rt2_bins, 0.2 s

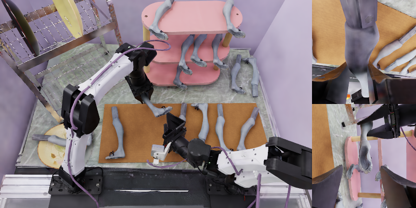R 206 -44 162, 72 68 -9, 19 -8 98, 67. L 319 44 152, 9 -10 -99, 40 -91 13, 29. Camera -184 19 944, 52 -2 -86, 0 -100 3

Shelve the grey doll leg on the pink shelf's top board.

0 128 128 128 128 128 128 56 128 128 129 128 128 129 255
